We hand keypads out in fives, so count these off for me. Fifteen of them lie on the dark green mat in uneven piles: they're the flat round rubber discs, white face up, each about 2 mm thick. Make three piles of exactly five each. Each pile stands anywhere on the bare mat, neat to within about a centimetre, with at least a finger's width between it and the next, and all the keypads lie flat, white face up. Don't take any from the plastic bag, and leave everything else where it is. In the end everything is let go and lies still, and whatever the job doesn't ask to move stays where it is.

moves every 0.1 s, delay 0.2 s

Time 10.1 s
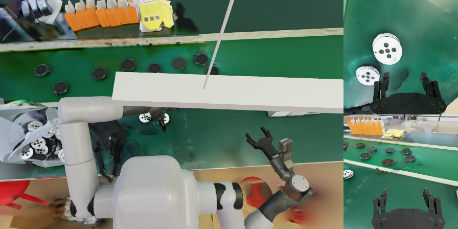C569 R596726316462525589592501539072e569734203 L487763334501600501547501412066e425653308

L505501510499515499500e506504502
L505501509499517499500e511496499
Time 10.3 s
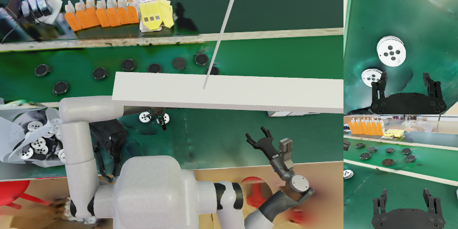C569 R596726316462525589592501539072e569734203 L487762338500600502539502408072e425656309

L502501511500519501500
L502501512500519501500
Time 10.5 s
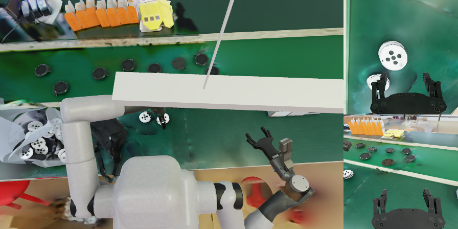C569 R596726316462525589592501539072e569734203 L488763340501600501526500404072e426656309

L502504511500518500500
L501506510500517500500
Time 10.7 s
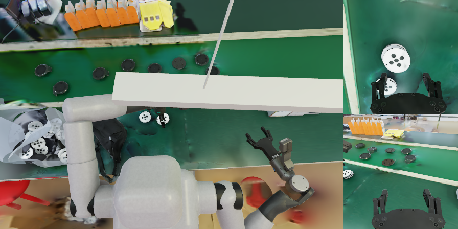C569 R596726316462525589592501539072e569734203 L489763342501600500512500401072e429655309

L500510507500514501500e501513505
L501513505500512501500e497519507
